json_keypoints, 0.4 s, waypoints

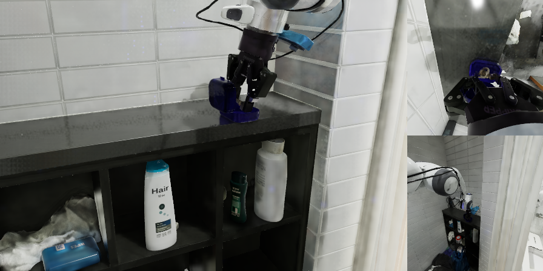R 708 -154 324, 21 8 -97, -94 30 -18, 50. Camera 250 490 545, 62 -70 -36, -75 -66 -1
{"arm": {"points": [682.0, -163.8, 441.2, 740.3, -164.0, 330.7, 675.1, -143.4, 318.2]}}

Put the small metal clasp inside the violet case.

{"arm": {"points": [688.6, -165.0, 435.5, 729.7, -159.7, 321.9, 701.8, -150.7, 316.1]}}
